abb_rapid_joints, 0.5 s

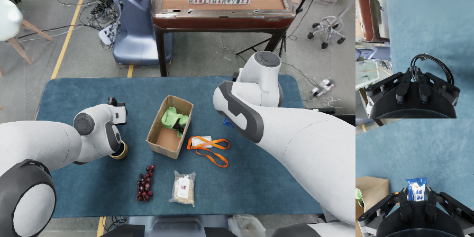R joints 6 17 -6 -117 3 134 -37, 593 -247 166, 0 1 -100, -17 -99 -1, 50. L joints 11 30 -12 -134 -18 198 64, 629 285 78, 56 2 -83, -83 -4 -56, 9. Camera 250 -20 880, 39 1 -92, 3 -100 0
T_ROB_R: MoveAbsJ [6.2,17.2,-6.1,-116.8,3.2,133.7,-37.2], vmax, fine, tool0;
T_ROB_R: g_MoveTo 50.0;
T_ROB_L: MoveAbsJ [11.5,29.6,-11.7,-133.6,-17.8,197.9,63.9], vmax, fine, tool0;
T_ROB_L: g_MoveTo 8.6;

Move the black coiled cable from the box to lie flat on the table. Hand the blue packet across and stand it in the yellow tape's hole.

T_ROB_R: g_MoveTo 49.9;
T_ROB_L: MoveAbsJ [13.2,35.9,-13.0,-131.6,-15.8,203.5,63.4], vmax, fine, tool0;
T_ROB_L: g_MoveTo 0.0;
